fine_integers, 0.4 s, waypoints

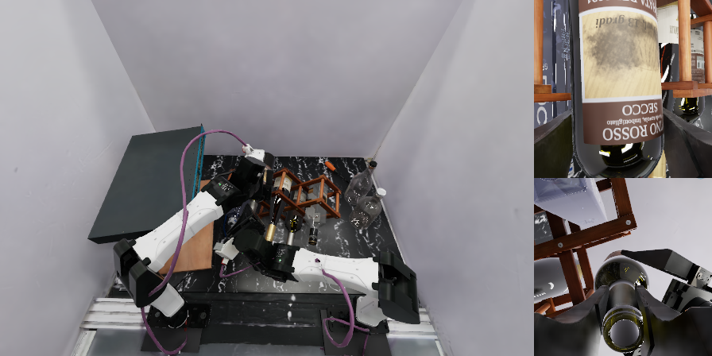R 272 79 254, 85 43 -31, 7 50 86, 27. L 362 52 262, 75 -23 -62, -20 -97 11, 72. Camera -83 27 875, 63 -1 -78, 2 -100 3
27243,7896,25395,6739,19291,10617,2743,36218,5201,26169,26605,-1961,12637,7219

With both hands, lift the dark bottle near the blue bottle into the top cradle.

27241,7877,23577,6780,19327,10631,1300,36232,4888,24199,26284,-1768,12652,5680
